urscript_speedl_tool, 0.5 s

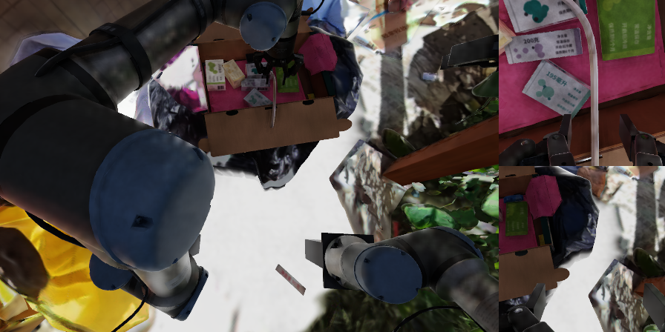R 368 331 269, 1 87 49, 100 2 -5, 88. L 68 605 446, -1 99 -10, 100 0 -8, 45. Camera 1201, -2 96 27, 100 2 0

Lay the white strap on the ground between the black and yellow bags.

speedl(in_tool([0.000, 0.000, 0.000, 0.00, 0.00, 0.00]), a=5) # right
rq_move(0) # right
speedl(in_tool([0.012, 0.003, 0.085, 0.00, -0.01, -0.02]), a=5) # left
rq_move(237) # left
